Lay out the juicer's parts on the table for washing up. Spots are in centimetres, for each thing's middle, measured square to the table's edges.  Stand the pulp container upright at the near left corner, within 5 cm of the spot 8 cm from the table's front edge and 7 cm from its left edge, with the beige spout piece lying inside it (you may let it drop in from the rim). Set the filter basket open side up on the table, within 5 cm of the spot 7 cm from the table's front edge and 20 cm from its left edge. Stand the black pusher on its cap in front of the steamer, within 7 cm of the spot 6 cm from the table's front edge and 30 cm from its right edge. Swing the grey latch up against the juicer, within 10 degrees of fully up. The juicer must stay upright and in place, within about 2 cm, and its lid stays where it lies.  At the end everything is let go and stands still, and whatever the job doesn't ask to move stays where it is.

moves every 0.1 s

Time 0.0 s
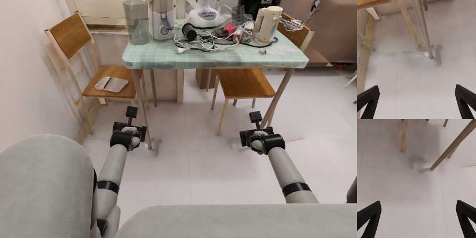C545 R587660382516569571597477501089e574602267 L446654387489565575598521496090e454602268

R500493500e500493500 L500493500e500493500 B500500501
R499487500e500486500 L499486501e500486501
R500481500e500480500 L499480501e500480501
R500478500e500478500 L498478500e499478500
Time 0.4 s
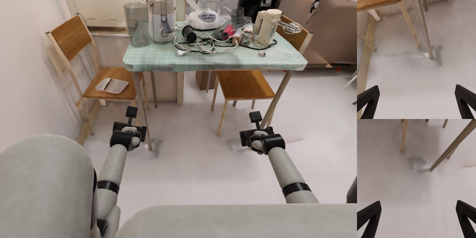C546 R589662379515569571597477501089e577605264 L448657383489565575598521496090e456605265

R500478499e500478500 L498478500e499477500
R500478500e501478500 L499478500e500478500
R500478500e501478500 L499478500e500478500
R500479500e500478500 L499478500e500478500
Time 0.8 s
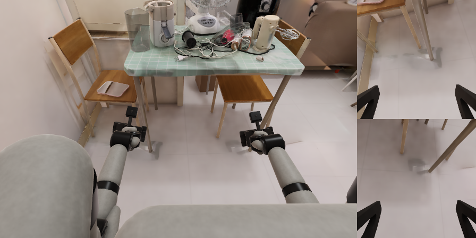C546 R589662382515569571597477502089e578605267 L448657384488565575598521497090e457605266

R500479499e500478500 L499478500e500477500
R499478499e500478499 L499477500e500477501
R499478500e500478500 L498478500e500477501
R499478500e500478500 L499478501e500478501
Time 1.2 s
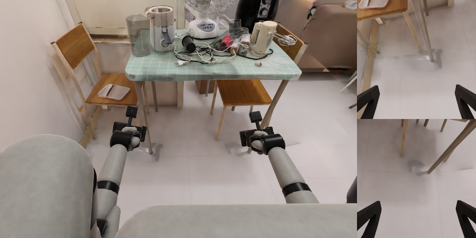C546 R588660380515569571597477502089e576603265 L447655383489565575598521496090e456603265

R500478500e501478500 L498478500e500478501
R500479500e501478500 L498478500e499478500
R500478500e500478500 L498478500e499477501
R500478500e500478500 L499477501e500477501
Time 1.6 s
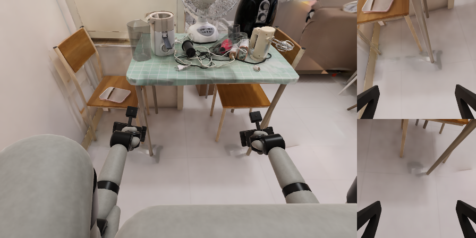C546 R586662383515569571597477501089e573605267 L444657386489565575598521496090e453605268

R499478499e500478500 L499478500e500477501
R500478499e500478500 L499478500e500478500
R500478500e500478500 L499478500e500478500
R500478500e501478500 L499478500e500478501
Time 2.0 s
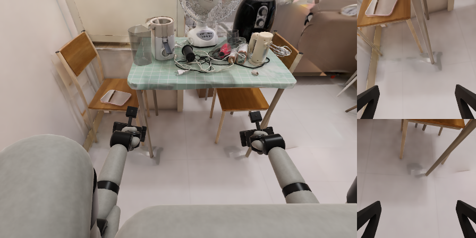C546 R583662385515569571597477502089e572604270 L442656388488565575598521497090e451604270

R500479500e501478500 L498478500e500477500
R500479499e500478500 L498478500e500477501
R500478500e500478500 L499477500e500477501
R499478500e500478500 L499478500e500477501
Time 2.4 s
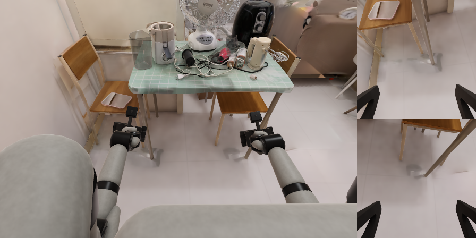C546 R588657382516569571597477501089e575600267 L447652386489565575598521496090e455599268

R500478500e501478500 L498478500e500478500
R500478500e501478500 L499478500e500478500
R500478500e500478500 L499478500e499478501
R500478500e500478500 L498478500e499477501
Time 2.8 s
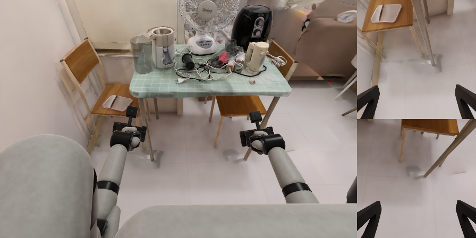C547 R586664381515569571597477502089e575607266 L445659384488565575598521497090e454607266

R499478500e500478500 L499478501e500477501
R499478500e500478500 L499478501e500478501
R500479499e500478499 L499478500e500478500
R500483499e500482500 L499482500e500482500
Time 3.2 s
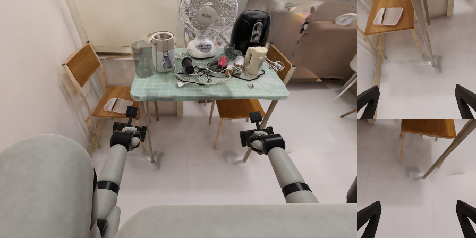C546 R585661385516569571597477501089e572604270 L444656390489565576598521495090e452604272

R500489500e500488500 L498489500e500488500
R499495500e500494500 L499495500e500494501
Re500495500 L498499499e500495501
Re500496500 Le500496501
Re500496500 Le500496501
hold
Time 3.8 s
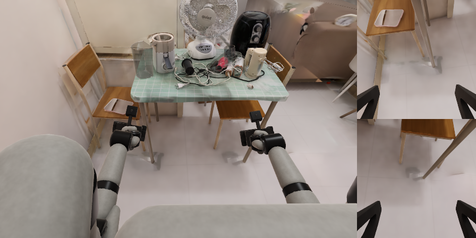C546 R585661382515569571597477502089e574605266 L444656384488564575598522497090e453604266

hold
hold
hold
R503496496499498501500 L504498498501501499500
R507492492499497502500 L508496496503502498500
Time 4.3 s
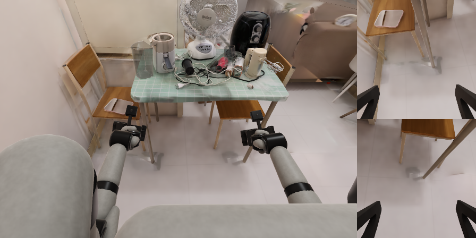C546 R586660381513569571597478504089e576604265 L445655384489564576598521497090e453605264

R514487483498495503486 L516495491506505496484
R521486475496493504487 L521496486507506495484
R523487477497494503493 L520498486506506496492
R521486478497494504487 L521498487506507495485
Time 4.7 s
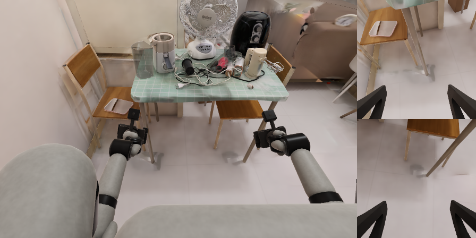C546 R592654374503572570598483513072e585603257 L451652380497556582598517492069e453607257

R518485476496493505487 L523494487507507494485
R523482474496492504493 L525493485508507494492
R517489482498495502500 L518498489505505496500
R514490482497495503488 L517499488504506496485
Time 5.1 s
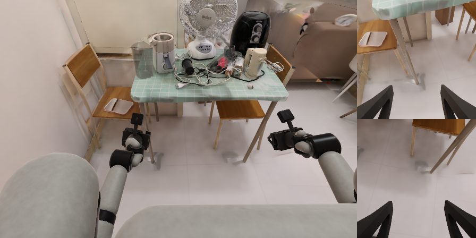C546 R600648366493574567597489522058e594599250 L458650376506549587598511486053e453608249

R514487477496493505487 L520493488507507495485
R524480474497492504492 L525492486509508495493
R516488483498495502500 L518499488505505496500
R510493484497495503493 L521496486506506495485
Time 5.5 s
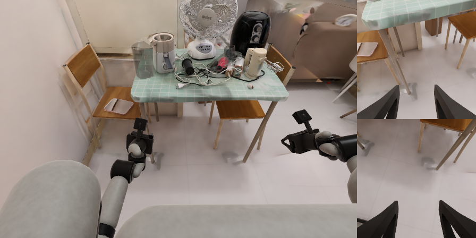C546 R606642358484576563595495530046e601594244 L466647371516539591598508480037e453609243

R509489482497494505493 L527490484510509494484
R514488486498496502500 L524493485507508495492
R506495494 L520499485505506495486
R498499498 L520493489507506495486e506501488
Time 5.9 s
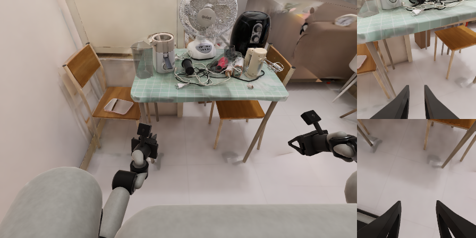C546 R610639354479577560594499534041e603592241 L473645367525529592596504472018e453609238

L520493489507506495493
L516497489505505496500
L512497493503503498500
L510497495502503498491
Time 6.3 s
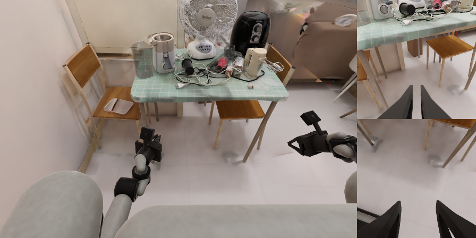C546 R609639354479577560594499534041e603592241 L479643363533520592594502466005e454610235

L510497495503503498491
L510497495503503498500
L510498495502503499500
L509499494502503499500
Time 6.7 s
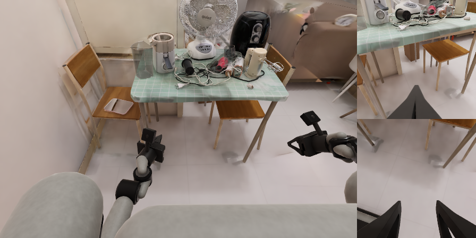C546 R609640354478577560594500534041e603592241 L482641362536516592593501464000e455610234

L509498494503503498500
L507500496
L504502497
L503501498
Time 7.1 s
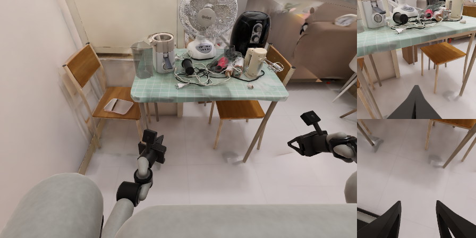C546 R609639354478577560594500534041e603592241 L483640361537513592593501462000e455610233

L503501499
L503501499
L503501499
L502500499
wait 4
B505500501
B510500501
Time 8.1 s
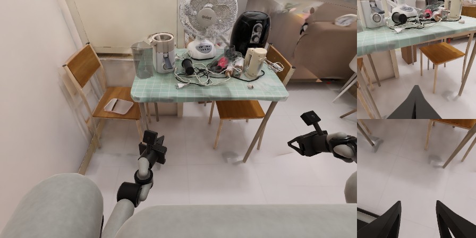C546 R609639354478577560594500534041e603592241 L484641361538513592592500462000e455610234

B515501500
B518501500
L500498501 B520501500
L500498501 B520501500
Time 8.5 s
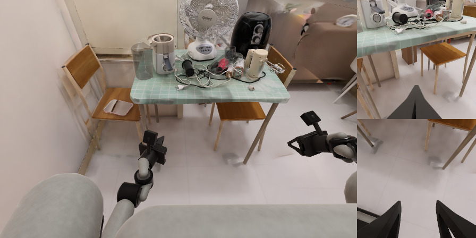C546 R614636353478577560594500535041e608589241 L489638360538513592592500462000e460606232

B520502500
B520502500
B519502500
B519502500
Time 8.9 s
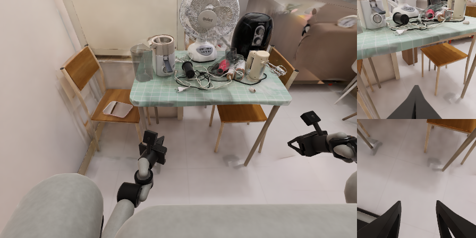C545 R610636354479577560594500534041e603589241 L484638362538513591592500461000e455607234

B519502500
B519502500
B519502500
B519503500
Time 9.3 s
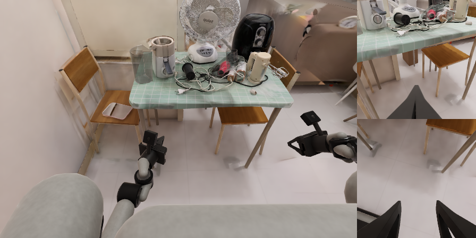C546 R610643350480577560595500533041e602595237 L485645359540513591592500460000e454613232

B519503500
B520503500
B520502500
B520502500
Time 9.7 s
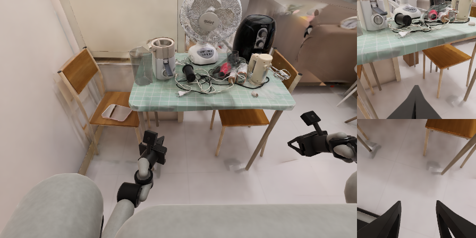C546 R614642352479577560594500533041e607595239 L489644360539513591592500461000e459612233

B520502500
B519502500
B519502500
B519502500
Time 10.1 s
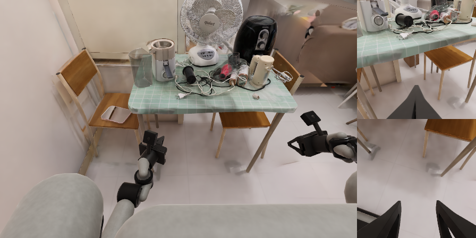C545 R608637350479577560594500534041e601589237 L483638358539513591592500461000e453607230

B519502500
B519503500
B519503500
B520503500
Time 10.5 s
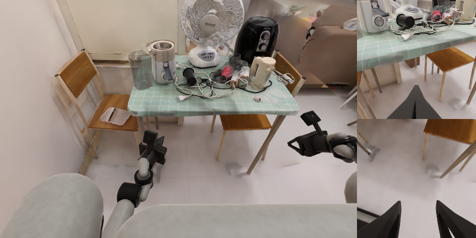C546 R611640352479577560594500533041e603592240 L485641362539513591592500460000e455610234

B520502500
B520502500
B520502500
B519502500
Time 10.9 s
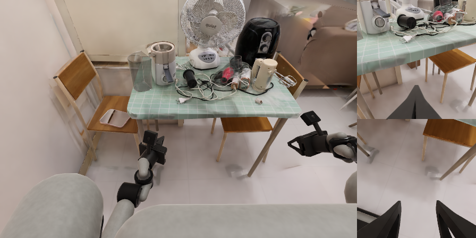C546 R613639356478577560594500535041e607591243 L487640362538513592592500462000e459609235

B519502500
B519502500
B519502500
B519503500
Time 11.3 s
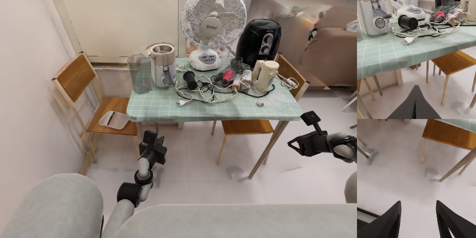C546 R612640352479577560594500534041e605593240 L487642360538513591592500461000e458611233

B520503500
B520503500
B520502500
B520502500
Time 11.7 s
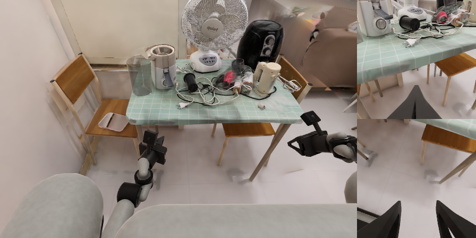C546 R611640352480577560595500532041e603593239 L486642361540513591592500460000e455611234

B519502500
B519502500
B519502500
B519502500
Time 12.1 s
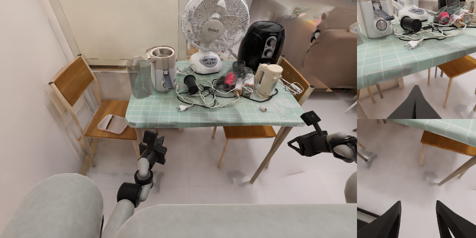C545 R611639357478577560594500535041e606591244 L486640363537513592593500463000e459609235

B519502500
B519503500
B519503500
B520503500
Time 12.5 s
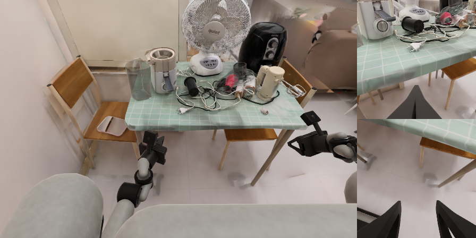C546 R609639354479577560594500534041e602592241 L484641362539513591592500461000e455610235

B520502500
B520502500
B520502500
B519502500
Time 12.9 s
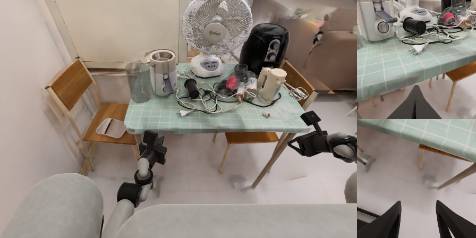C546 R611640353479577560594500533041e604592241 L486642362539513591592500461000e456610234

B519502500
B519502500
B519503500
B519503500
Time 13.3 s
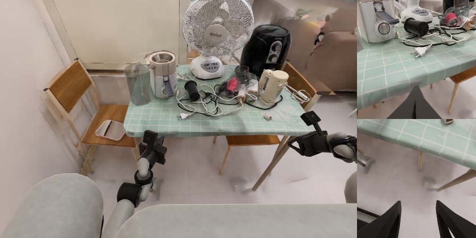C546 R611639354479577560594500533041e604591242 L485640363539513591592500461000e456609235

B519503500
B520502500
B520502500
B520502500
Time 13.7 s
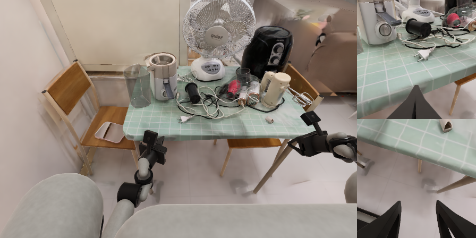C547 R612641353478577560594500534041e606594240 L486643360538513591592500462000e458611232

B520502500
B519502500
B519502500
B519502500
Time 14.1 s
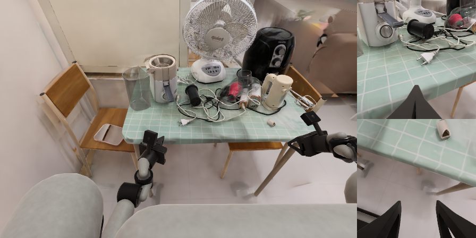C546 R613638355478577560594500535041e607590242 L487639362538513592592500462000e459608234

B519503500
B519503500
B520503500
B520502500
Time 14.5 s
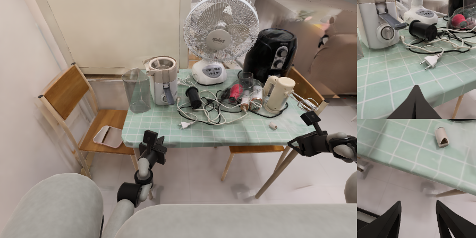C546 R611638354479577560594500533041e604590241 L486639363539513591592500461000e456608235

B520502500
B520502500
B519502500
B519502500
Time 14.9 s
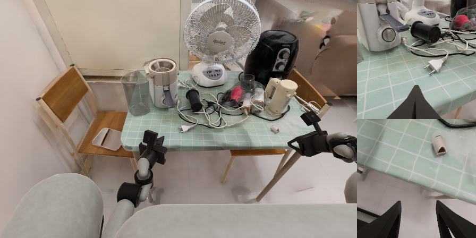C546 R611639353479577560594500533041e604592240 L486641361539513591592500461000e456609234

B519502500
B519502500
B519503500
B519503500
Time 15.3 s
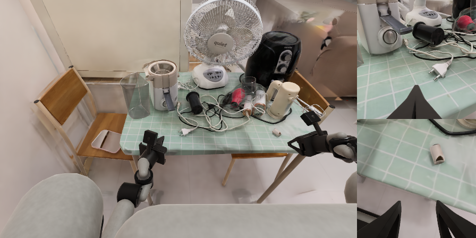C546 R612638354479577560594500533041e604591241 L486640363539513591592500461000e456608235

B519503500
B520502500
B520502500
B520502500
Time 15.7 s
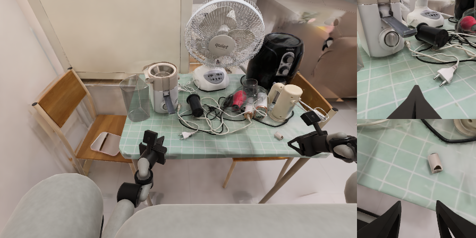C546 R610639354479577560594500534041e603592241 L485641362539513591592500461000e456609234

B520502500
B519502500
B519502500
B519502500
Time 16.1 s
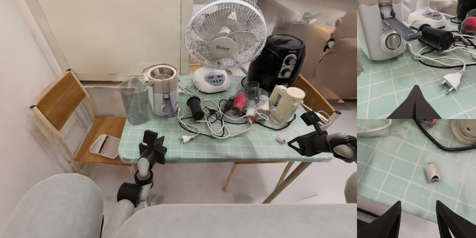C546 R609639356479577560594500534041e602592243 L483641364538513591592500461000e454609236

B519503500
B519503500
B520503500
B520502500
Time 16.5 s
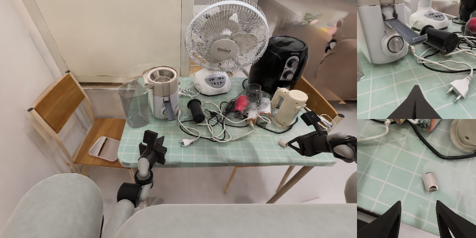C547 R612640352478577560594500535041e606592239 L486641358537513592593500462000e458610230

B520502500
B520502500
B519502500
B519502500
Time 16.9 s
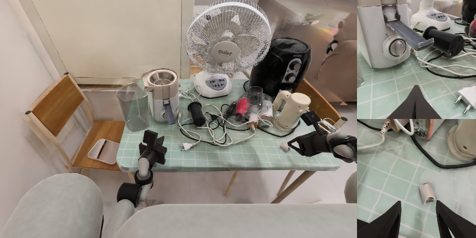C546 R611642353479577560594500534041e604594240 L485643361538513591592500461000e456612233

B519502500
B514502500
B509502500
B505502500
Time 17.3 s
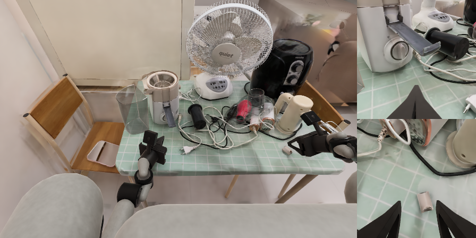C546 R613640353479577560594500533041e606593241 L488642362539513591592500461000e458610235

hold
hold
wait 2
L504500505
L509500510
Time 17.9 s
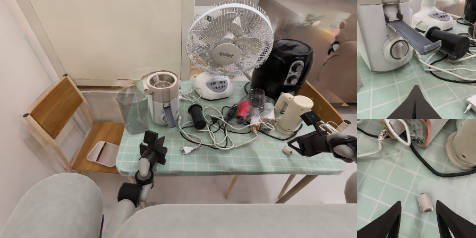C546 R613640353479577560594500533041e606593240 L489643362539514591592500460000e459611236

L518500520
L522499528
L514497521
L509485513500499501500
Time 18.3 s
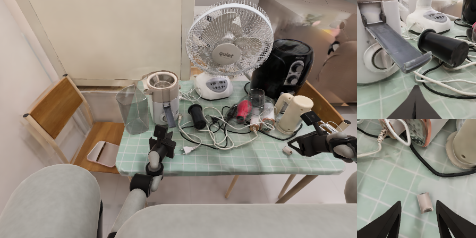C546 R613640353479577560594500533041e606593240 L497644369541514590591499459000e463612243

L510478509
L509464505499501501500
L501458501498501502500
L496456503496501503500
